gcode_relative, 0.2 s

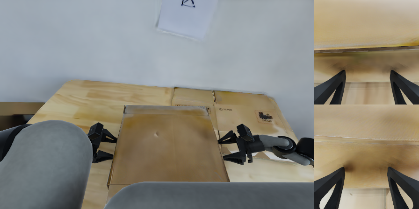R 340 -181 100, 2 89 -45, 100 -3 -1, 60. L 342 207 100, 0 -90 -43, -100 0 0, 60. Base. Camera 66 62 632, 69 -1 -72, 0 -100 1

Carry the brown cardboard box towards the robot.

T1 G91 G1 X-4.9 Y2.2 Z0.6 A0.1 B-0.1 C0.2 S60.1
T2 G91 G1 X-7.9 Y-3.7 Z0.6 A-0.7 B-0.1 C-0.6 S59.6
